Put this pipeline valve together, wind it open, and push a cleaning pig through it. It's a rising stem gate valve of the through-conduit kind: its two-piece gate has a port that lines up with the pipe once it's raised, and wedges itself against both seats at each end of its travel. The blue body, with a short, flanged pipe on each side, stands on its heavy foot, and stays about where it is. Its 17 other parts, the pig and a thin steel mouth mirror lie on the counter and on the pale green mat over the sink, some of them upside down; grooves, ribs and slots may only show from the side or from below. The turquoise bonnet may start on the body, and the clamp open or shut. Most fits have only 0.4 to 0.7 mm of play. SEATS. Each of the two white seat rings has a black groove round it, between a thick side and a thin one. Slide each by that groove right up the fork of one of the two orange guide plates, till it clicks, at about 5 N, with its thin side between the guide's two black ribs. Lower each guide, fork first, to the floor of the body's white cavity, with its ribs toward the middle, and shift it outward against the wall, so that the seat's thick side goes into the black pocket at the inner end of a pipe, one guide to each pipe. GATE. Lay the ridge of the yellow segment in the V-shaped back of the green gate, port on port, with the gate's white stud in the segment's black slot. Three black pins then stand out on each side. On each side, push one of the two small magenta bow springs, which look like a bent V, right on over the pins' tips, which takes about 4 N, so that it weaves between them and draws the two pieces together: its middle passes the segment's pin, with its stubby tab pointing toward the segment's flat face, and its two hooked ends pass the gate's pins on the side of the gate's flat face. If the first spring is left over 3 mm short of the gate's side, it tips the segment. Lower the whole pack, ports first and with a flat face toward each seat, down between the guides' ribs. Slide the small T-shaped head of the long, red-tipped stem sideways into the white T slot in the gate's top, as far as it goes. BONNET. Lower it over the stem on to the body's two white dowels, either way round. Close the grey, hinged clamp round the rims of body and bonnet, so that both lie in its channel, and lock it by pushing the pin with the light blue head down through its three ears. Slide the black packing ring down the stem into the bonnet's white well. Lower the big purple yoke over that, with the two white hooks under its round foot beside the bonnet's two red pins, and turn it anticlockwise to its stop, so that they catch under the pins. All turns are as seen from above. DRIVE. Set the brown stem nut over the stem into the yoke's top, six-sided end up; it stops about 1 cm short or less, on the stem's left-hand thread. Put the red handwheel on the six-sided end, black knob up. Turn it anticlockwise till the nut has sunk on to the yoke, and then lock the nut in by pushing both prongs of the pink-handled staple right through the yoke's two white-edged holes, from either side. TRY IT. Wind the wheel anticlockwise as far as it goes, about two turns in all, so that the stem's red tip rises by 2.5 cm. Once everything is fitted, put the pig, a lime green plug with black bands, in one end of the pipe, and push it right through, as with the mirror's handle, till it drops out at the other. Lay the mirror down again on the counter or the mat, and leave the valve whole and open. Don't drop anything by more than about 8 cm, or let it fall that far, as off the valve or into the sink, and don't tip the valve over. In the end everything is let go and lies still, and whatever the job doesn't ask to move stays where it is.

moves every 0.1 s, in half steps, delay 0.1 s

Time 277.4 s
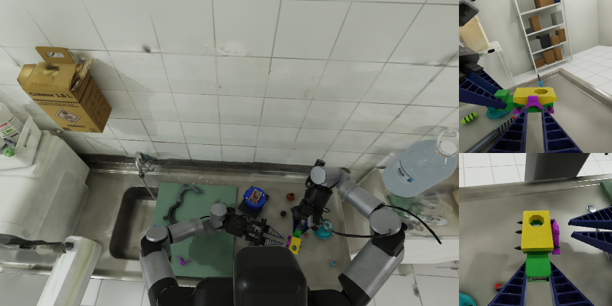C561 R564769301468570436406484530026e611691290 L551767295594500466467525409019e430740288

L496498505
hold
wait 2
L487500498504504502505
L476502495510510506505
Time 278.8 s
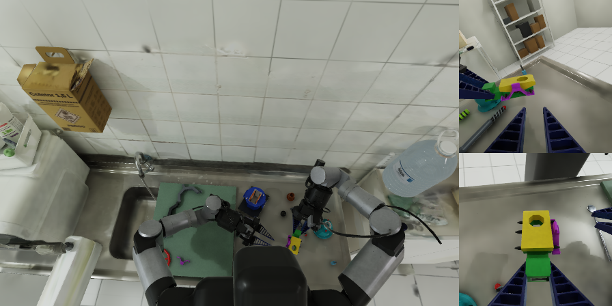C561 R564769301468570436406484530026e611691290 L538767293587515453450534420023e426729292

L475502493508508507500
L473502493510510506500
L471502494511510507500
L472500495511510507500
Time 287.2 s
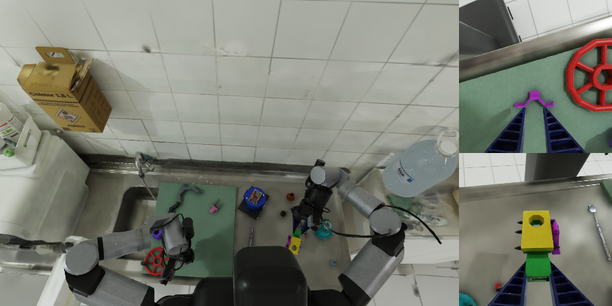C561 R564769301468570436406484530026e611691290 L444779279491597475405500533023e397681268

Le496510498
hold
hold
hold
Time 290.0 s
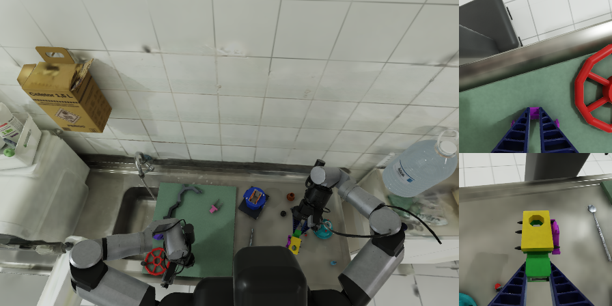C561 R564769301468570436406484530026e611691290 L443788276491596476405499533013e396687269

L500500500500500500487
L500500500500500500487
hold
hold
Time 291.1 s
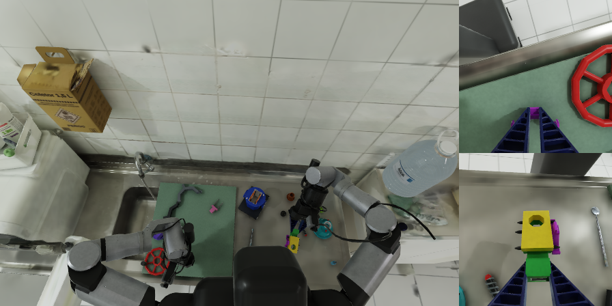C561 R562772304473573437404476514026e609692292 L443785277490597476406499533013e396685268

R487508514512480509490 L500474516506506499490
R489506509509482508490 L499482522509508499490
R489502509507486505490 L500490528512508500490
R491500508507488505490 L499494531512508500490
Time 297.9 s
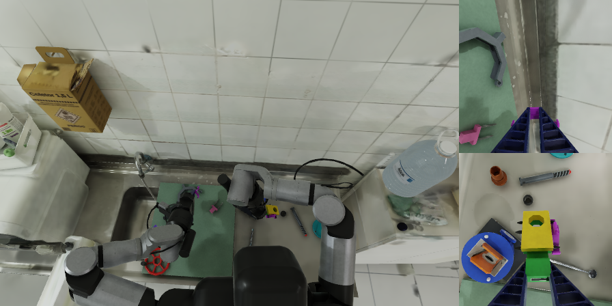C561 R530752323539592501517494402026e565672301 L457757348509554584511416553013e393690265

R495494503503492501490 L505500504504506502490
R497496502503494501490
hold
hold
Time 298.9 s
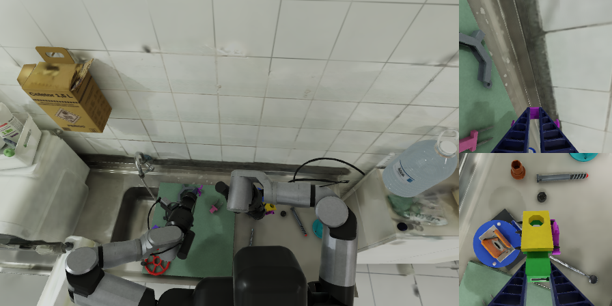C561 R527749324536592513533500406026e566670300 L460756350516547587524413543013e393691264

R482486505508468502490e513506502 L523494508518522515490
R478484506510464506490e518508503 L525498504517526518490
R478490501508464507490 L524500502517526518490
R479490503510464506490 L524498502517524518490
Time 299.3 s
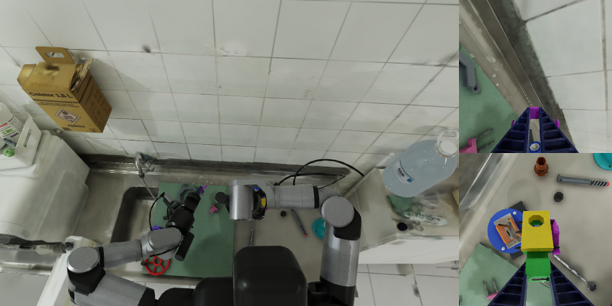C561 R523746326528592527555508417026e568670300 L465754351527537589541412524013e393693265

R480490505510464506490 L524502498517524518490
R480492505510462506490e526516506 L528500496518524520490
R481494504508462507490e530524508 L524506493518524520490
R481498499506464506490 L527504491517526518490e496520493
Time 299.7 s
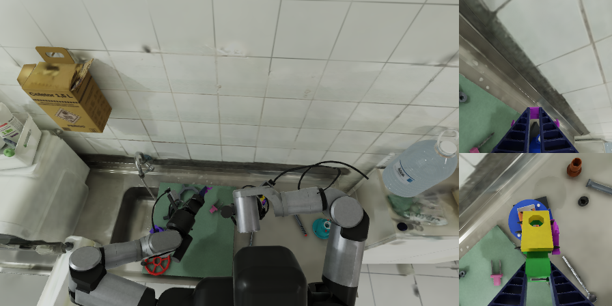C561 R518745327515590540575516436026e573670300 L471754350539529587556417503013e392695264

R480496502508466507490 L525508491517524518490e496520493
R488500500505480504490 L516500496512512509490
R490502499503480505490e524522505 L515504494510512510490
R483502503507470508490e533528504 L521506488514520517490
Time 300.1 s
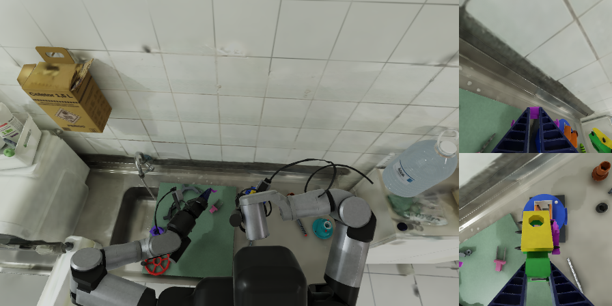C561 R515744328503588546585522453026e579672300 L475754349547525585564424487013e392697264

R488502500504478507490 L516508491510514513490
R490504499503480505490 L513506490510512510490
R485504502507472508490 L522506485515518514490
R488506500506478506490 L516510488510514513490
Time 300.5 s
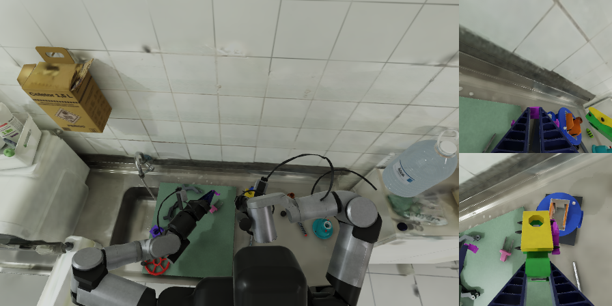C561 R512744328489586550592528471026e585676300 L479756346555522581569434471013e392699264

R490508499503480505490 L515508489510514510490
R487510501504474507490 L519508485515518514490
R490510503504478507490 L514510485511514512490
R490512499504480507490e529530497 L516510484511514512490
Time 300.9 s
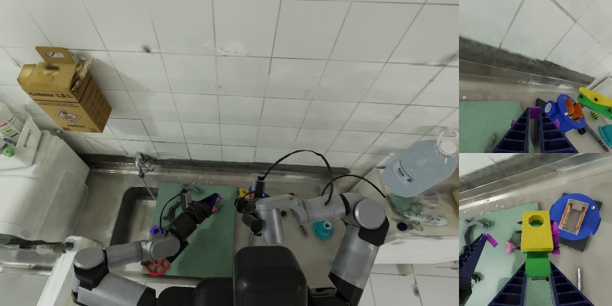C561 R510746329478584550594532487026e591679299 L483757343562520576571443458013e392700264

R488514500505476509490e532534495 L518512483512516514490
R490516499504476507490 L516512484511516512490
R491518501504478507490 L515512482511514512490
R490522499502476508490 L516514479512514514490
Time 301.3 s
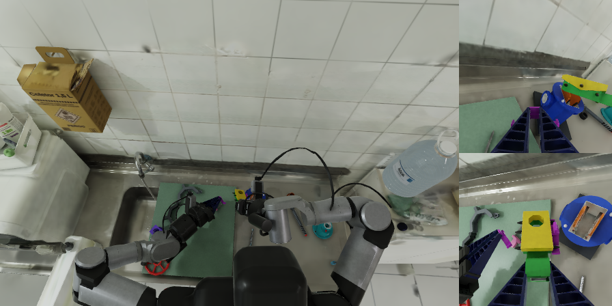C561 R507748329465580548593538505026e597685298 L486759340568520571570455445014e392702264

R492526498502478508490 L518512478512516514490e499514494
R493526500502480508490 L515512482512516514490e499514494
R492530498502478508490 L513512483513514511490
R494530501502480508490 L514512480513514511490
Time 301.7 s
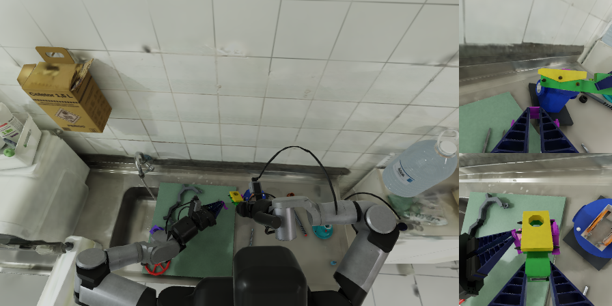C561 R505753329452577543588542522026e603689295 L489762335574520564567468433014e392703264

R498522501501488506490 L511510487507510508490
R500520500502490503490 L504504495
R497522499503488505490
R497524499503490505490
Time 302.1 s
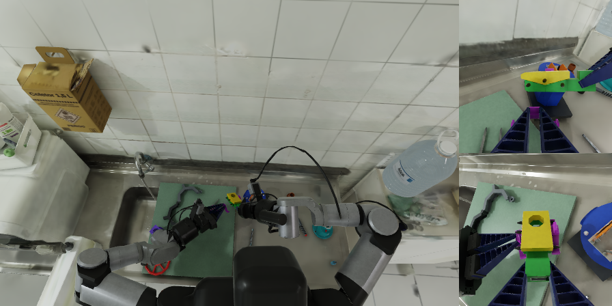C561 R504758329445574539584545531026e606693294 L490763333576521562565472429014e392704264

R498522501502490503490
R497518499502490503490
R500518500502492503490e509524495
R499514498e507522496
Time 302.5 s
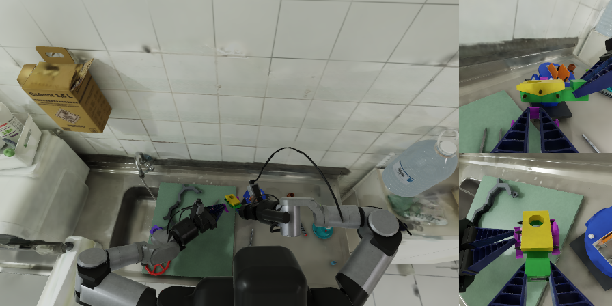C561 R504761329441572537580546538026e608696292 L490763333576521562565472429014e392704264

R497510499501496502490
R496510500504494502490
R498512501504496502490
R499512498503496501490
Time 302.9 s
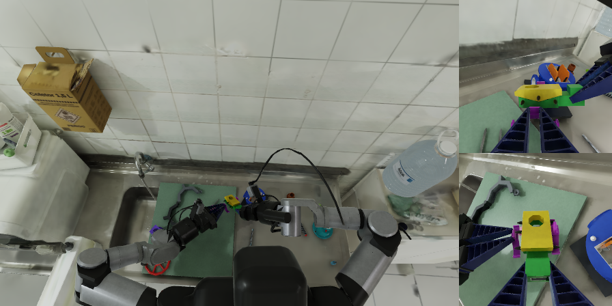C561 R504764329439570537578546541026e609699292 L490763334576521562565472429014e392704264

R497510499503496501490
R497510499503496501490
R498510497
R498508497503496501490
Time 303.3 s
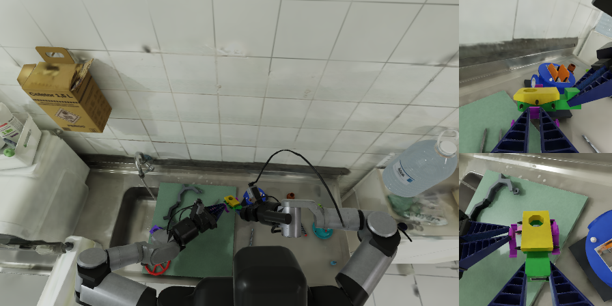C561 R504765329438569537577545544026e610701291 L490763334576521562565472429014e392704264

R496508498
R498510497503496501490
R498510497
R498510497503496501490
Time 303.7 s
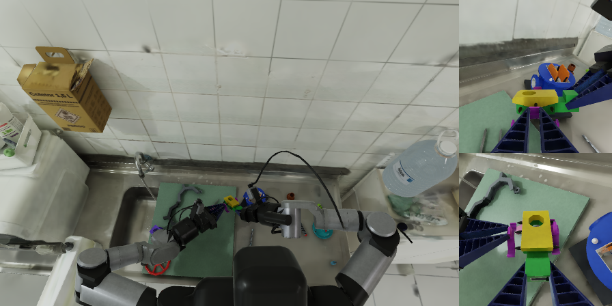C561 R504767329437568537576545547026e610702291 L490763334576521562565472429014e392704264

R496508498
R498508497501496502490
R496508498504496502490
R500508500
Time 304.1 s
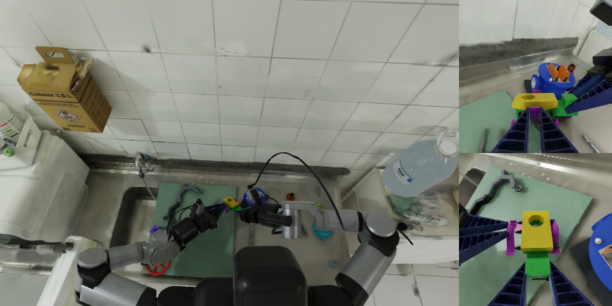C561 R503768329436567537575544550026e610703291 L490763334576521562565472429014e392704264

R498504497
R498500497
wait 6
L502500503
L505502504503502498490
L505502504
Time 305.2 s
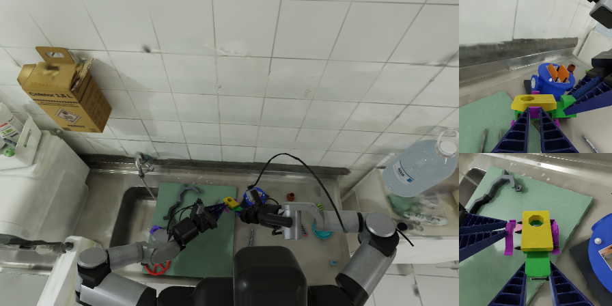C561 R503768329435567537574544550026e611704290 L491763334577519561564472428013e392704264

L500506504
L502506503
L502504503
L500504504
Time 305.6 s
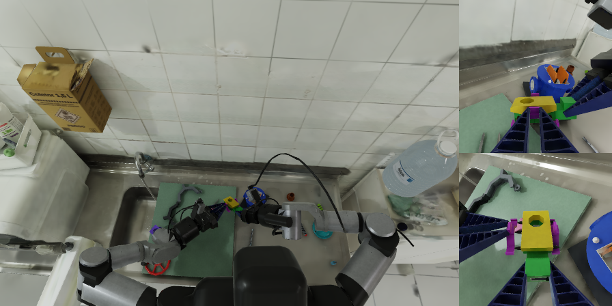C561 R503769329436567537575544550026e611704290 L492763334577519561564473428014e393706265

R497498499 L499502503
R496498498
hold
hold
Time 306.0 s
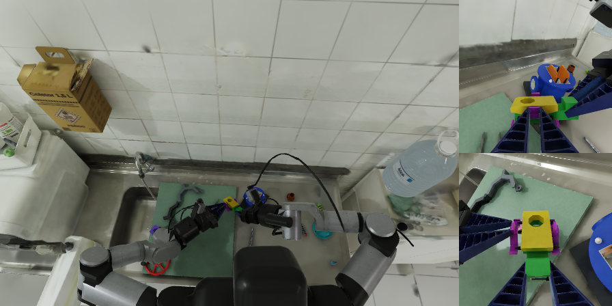C561 R503768328435567537574544550026e611704290 L492764334577519561564472428014e393706265

L504498502
L505498504501500502490
L506496503
L506498503
L507498505
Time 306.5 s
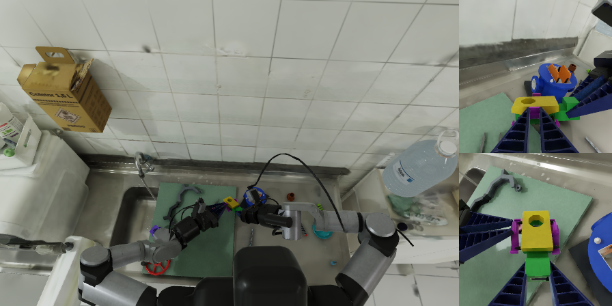C561 R503769329435567537574544550026e611704290 L492764335577520561564473428014e393706266

L507500505
L506500506
L505498504
L502498503
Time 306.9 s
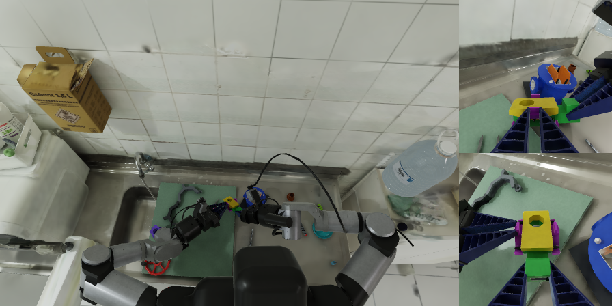C561 R503769329435567537574544550026e611704290 L493764335577520561564473428014e393707267

hold
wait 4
L498498501
L497498499
hold
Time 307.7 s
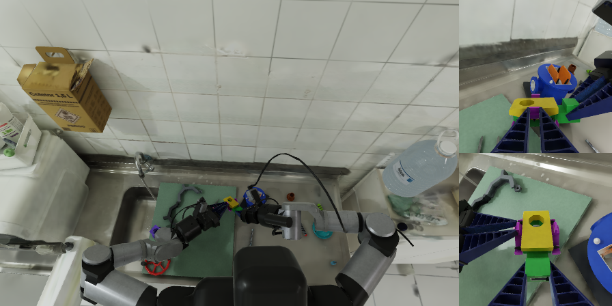C561 R503769329435567537574544550026e611704290 L493764336577520561564473428014e394707267

hold
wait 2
L497498499500498500514
L498498501498498501506
hold
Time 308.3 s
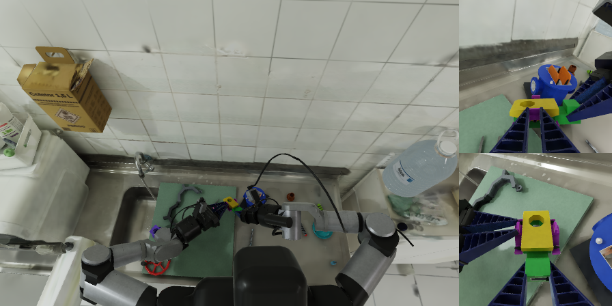C561 R502768328435566536574545551026e611704291 L493763336576520562565473429021e393707267

R505502509 L500504496
R505502509 L500504496
R505502504 L499504498
hold
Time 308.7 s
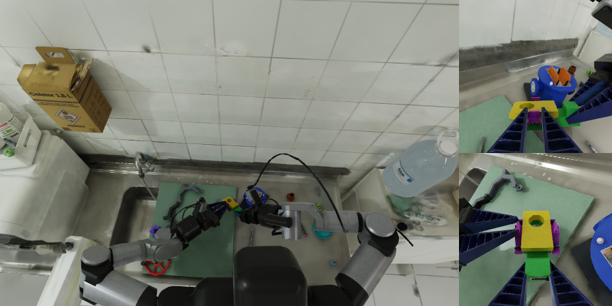C561 R503768328435566537574544550026e611704291 L493764336576520562565473429019e393706266

L495502496
L492500493
L492500491
L493500492
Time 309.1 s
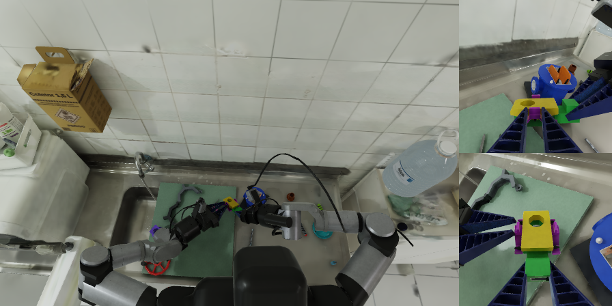C561 R503769328435567537574544550026e611704291 L492764335576520561565473429019e393706266

L494502494
L495500496
L494500494
L494500494
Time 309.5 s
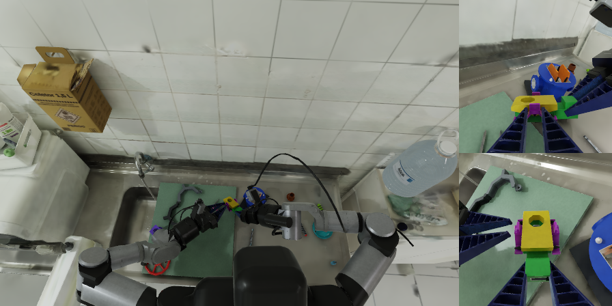C561 R503769328435567537574544550026e611704291 L491763334576520561565473429019e392705265

L494500494
L494500494
L494500494
L494500494
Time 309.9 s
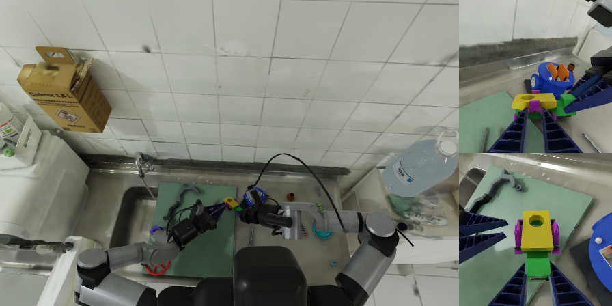C561 R503769328435567537574544550026e611704291 L490763333576520561565473429019e392704264

L494500494
L494500494
L493500495
L495500496
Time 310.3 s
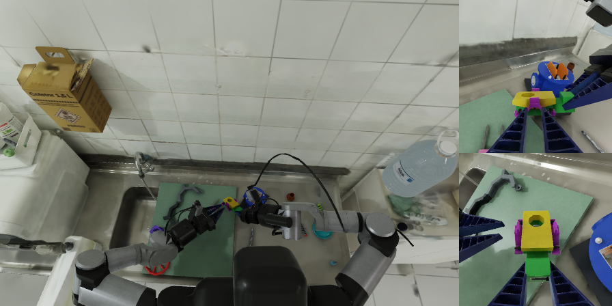C561 R503769328435567537574544550026e611704291 L489763332576520561565473429019e391703263

hold
hold
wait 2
R502494503496504500490 L500488500
R504486507494508501490 L500476500
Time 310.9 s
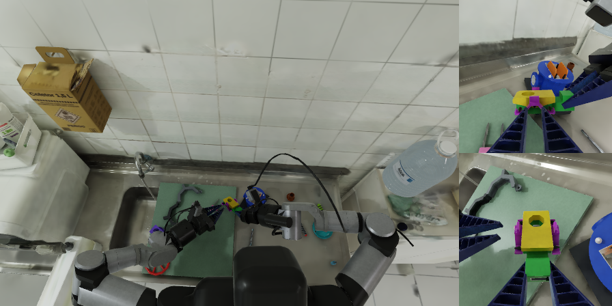C561 R503769328436567536575545549026e611703291 L488763331576521562565473429019e391702262

R502480511493510504490 L501466502
R501480509493510504490 L504466502502500499500
R503482510493512504490 L504466502
R502482511495510503490 L503470501
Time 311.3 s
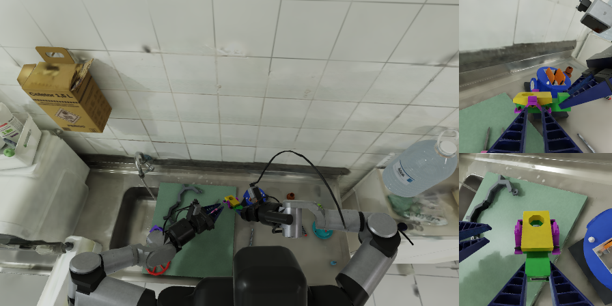C561 R504765330437568538577549541026e611702290 L488757331576521562565473429019e391698260

R502482508493510504490 L503470501
R502478508491514505490 L503468501
R504478511490514503490 L503466501
R502478508490512503490 L503466501
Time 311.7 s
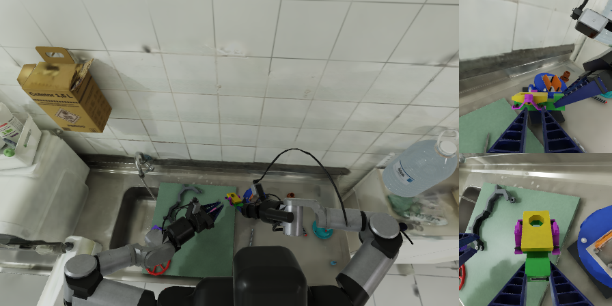C561 R505762331439569539579553531026e611700290 L488751332576521562565473429019e390695259

R503482510493512504490 L503474501
R503478510491514505490 L503484501
R506474510487518505490 L503494501
R506468515488520507490 L503496501
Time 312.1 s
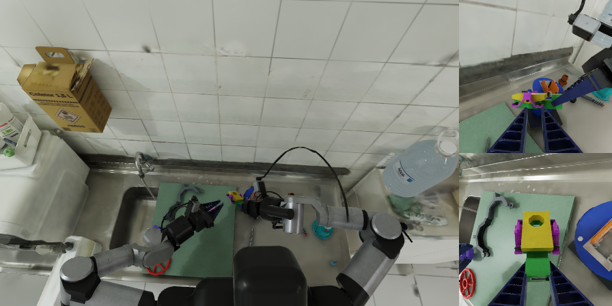C561 R506759333441570540580557518026e611698290 L488748331576520562565473429019e390692257

R508470514486522508490
R507470512485522506490
R507472512487520505490
R505470513488520507490e500500500
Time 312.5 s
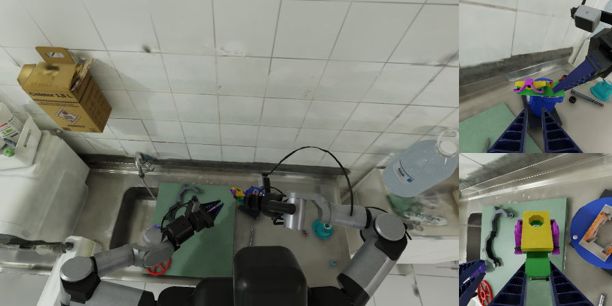C561 R508753335445572541579561499026e611696290 L488748332576520562565473429019e390692257

R508472514486522508490e502500499
R506474510486520508490
R508474509486520508490
R508470514486522508490
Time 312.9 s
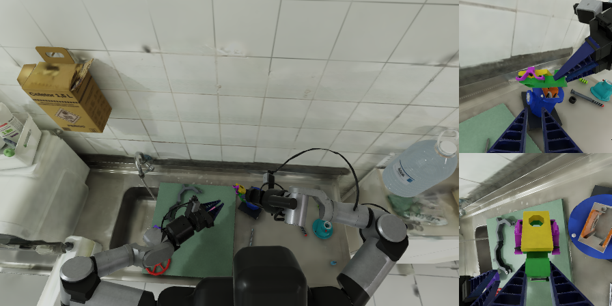C561 R510749337447574542574564481026e611695290 L488748332576520562565473429019e390692257

R507474512488520507490
R506474510486520508490
R510474510484524509490
R507476512489520509490
